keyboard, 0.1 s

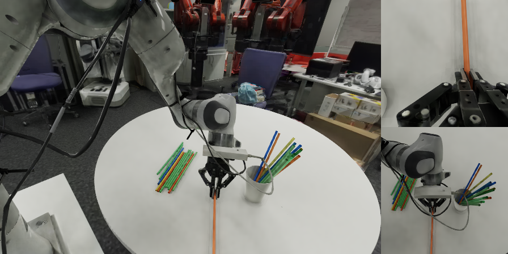R 94 518 443, -9 86 -50, -99 -3 11, 7. Camera 545, 1 49 87, 100 -2 0

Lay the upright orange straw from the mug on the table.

> r1 z16
